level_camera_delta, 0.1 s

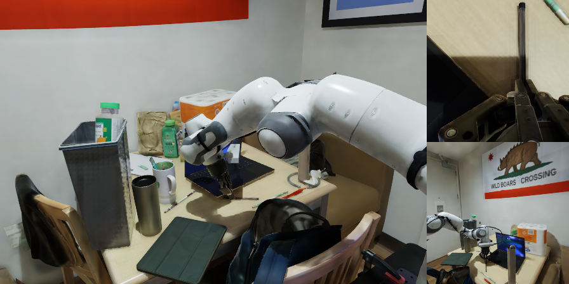R 46 606 964, 38 93 -6, -13 -1 -99, 7. Camera 621, -2 36 93, 100 4 0

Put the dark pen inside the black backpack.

R502490502501500500493
